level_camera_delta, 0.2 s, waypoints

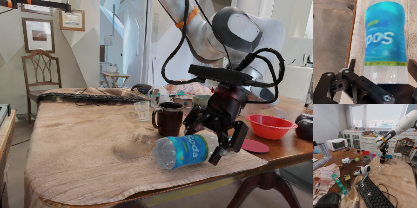R 102 211 435, -48 83 -29, -54 -1 84, 89. Camera 232, 2 23 97, 100 -7 0

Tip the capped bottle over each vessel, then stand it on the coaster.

R498501501500501497500
